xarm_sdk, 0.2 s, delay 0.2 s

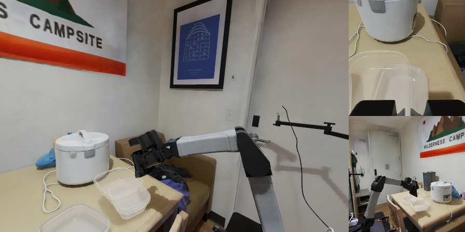R 525 98 161, 82 -10 -57, -11 -99 3, 8. Camera 82 480 520, 57 -81 -14, -81 -58 7
arm.set_servo_cartesian([525.0, 97.9, 161.2, 177.1, -55.4, -3.8])
arm.set_gripper_position(88)

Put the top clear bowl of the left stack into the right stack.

arm.set_servo_cartesian([521.5, 59.2, 161.3, 178.8, -57.8, -11.8])
arm.set_gripper_position(0)
